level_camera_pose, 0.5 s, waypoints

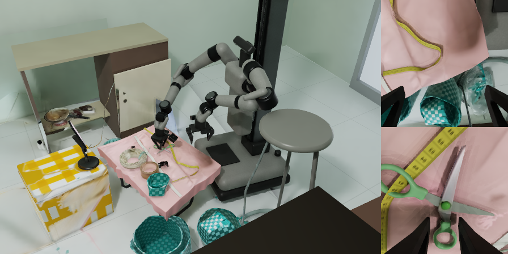R -175 1224 1588, 0 100 1, -46 1 -89, 32. L 49 1064 1431, -1 100 1, 95 1 32, 89. Camera 1242, 0 56 83, 100 0 0
R456806647500600501454501411032 L512766608499600501595501532089

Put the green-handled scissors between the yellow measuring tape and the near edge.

R456807647499600500454499411000 L512766607
